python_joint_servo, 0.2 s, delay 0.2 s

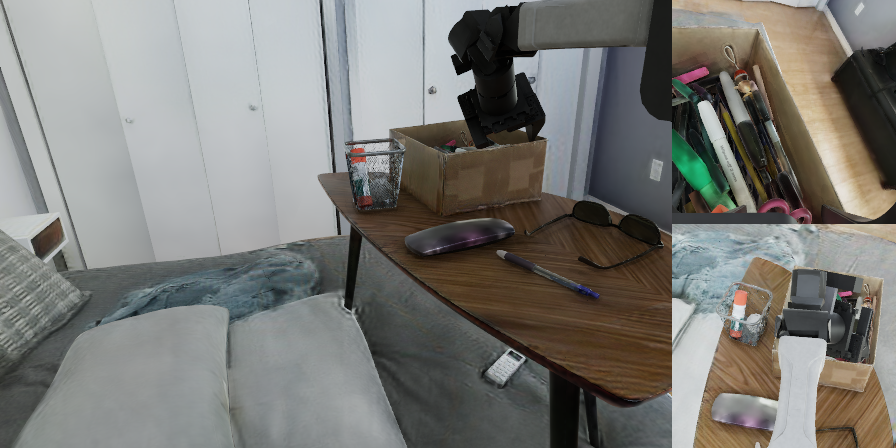R joints 4 152 150 -50 36 9, 602 -55 92, 53 -55 -64, -43 -83 36, 64. Camera -58 474 304, 88 -26 -39, -31 -95 -6
arm.servo_j([0.064, 2.648, 2.612, -0.876, 0.622, 0.160])
arm.gripper.move(0.064)

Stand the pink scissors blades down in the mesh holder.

arm.servo_j([0.058, 2.622, 2.533, -0.820, 0.613, 0.155])
arm.gripper.move(0.065)
